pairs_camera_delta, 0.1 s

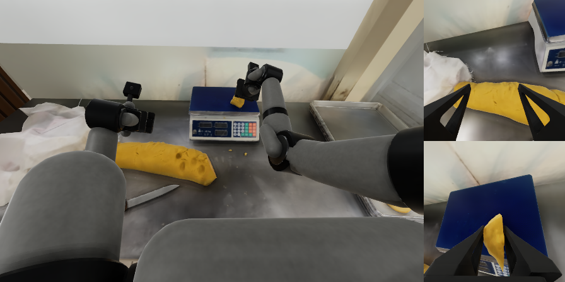R 126 -210 770, -24 -4 97, 95 22 24, 36. L -264 -72 598, -15 -7 99, 97 16 16, 89. Base. Camera 578, 2 -69 -73

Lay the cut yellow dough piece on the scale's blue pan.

R: position x=-1 y=+5 z=+4 rotation rx=-0.6 ry=+0.1 rz=-0.1 grip=-2 | L: rotation rx=+0.0 ry=-0.1 rz=+0.0 | base forward=+0 left=+0 turn_left=+0.0
